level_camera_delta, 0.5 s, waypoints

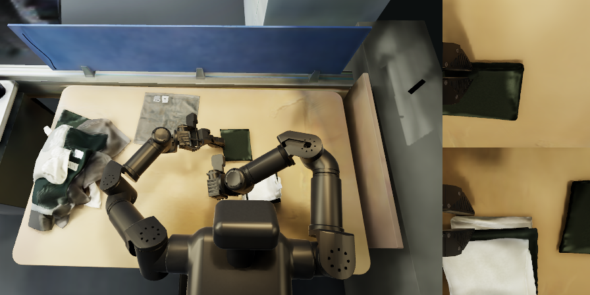R 81 1133 221, 37 93 4, 92 -37 9, 21. L 4 1162 462, 63 78 9, 77 -63 10, 9. Camera 1200, 0 93 36, 100 0 0

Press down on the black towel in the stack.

R509525500500500497499 L436502479500499499491
